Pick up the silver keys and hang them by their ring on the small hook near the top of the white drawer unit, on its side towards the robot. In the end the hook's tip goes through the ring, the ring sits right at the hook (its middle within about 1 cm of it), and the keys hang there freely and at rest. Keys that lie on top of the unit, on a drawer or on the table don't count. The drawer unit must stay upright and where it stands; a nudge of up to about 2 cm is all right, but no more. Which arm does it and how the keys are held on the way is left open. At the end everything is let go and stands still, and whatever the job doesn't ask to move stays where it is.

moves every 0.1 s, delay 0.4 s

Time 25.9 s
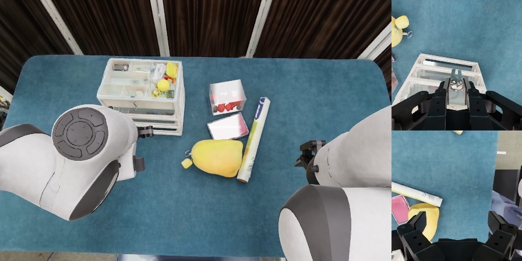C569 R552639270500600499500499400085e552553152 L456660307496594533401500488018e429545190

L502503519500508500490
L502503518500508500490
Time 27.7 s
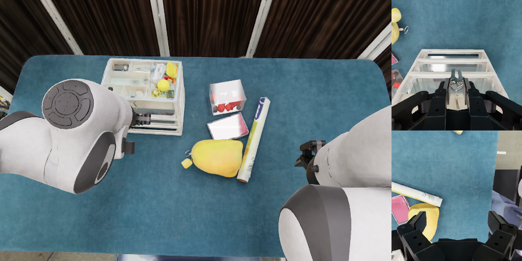C569 R552639270500600499500499400085e552553152 L455661317502595532400500505018e429546200

L500499498
L500499498
L500499498
L500499498
L500499498
L500499498
L500499498
L500499498
L500499498
L500500498
L500501498
L500501498
hold
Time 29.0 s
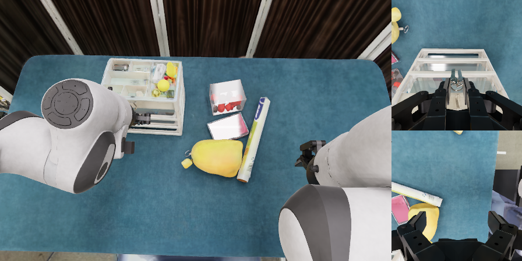C569 R552639270500600499500499400085e552553152 L455661317502595532400500505018e429546200

hold
hold
hold
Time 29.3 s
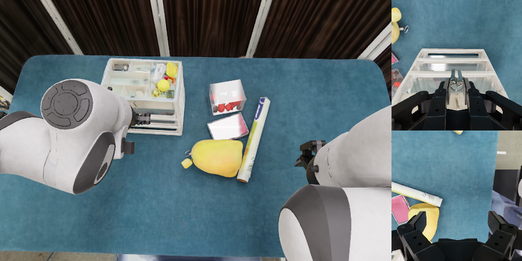C569 R552639270500600499500499400085e552553152 L455661317502595532400500505018e429546200

L499502505
L498504510
